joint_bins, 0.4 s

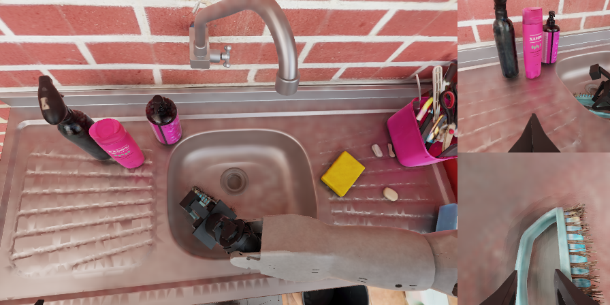R joints -42 -32 92 104 -78 -36 -41, 404 78 -53, 34 35 -87, 71 -70 0, 32. L joints 12 104 -87 -135 41 -47 -37, 269 346 178, 92 -33 -23, -34 -94 0, 0. Camera 349 82 662, 30 -13 -94, -10 -99 10

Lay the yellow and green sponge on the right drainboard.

127 126 126 134 123 125 123 91 131 125 129 127 131 133 125 42
